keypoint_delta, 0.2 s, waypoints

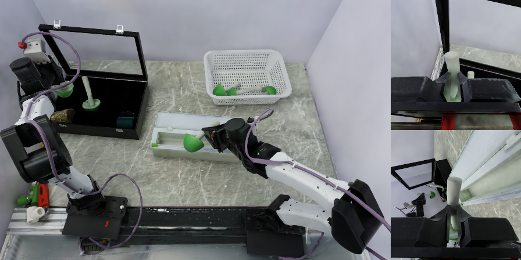R 58 764 435, -38 53 76, 29 85 -45, 11. L -481 712 655, -12 25 96, 99 -8 14, 12. Camera 939, 2 87 50, 100 -2 0

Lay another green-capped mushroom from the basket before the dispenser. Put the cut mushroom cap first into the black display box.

R496525470513514497506495504 L481530512478481502501480503
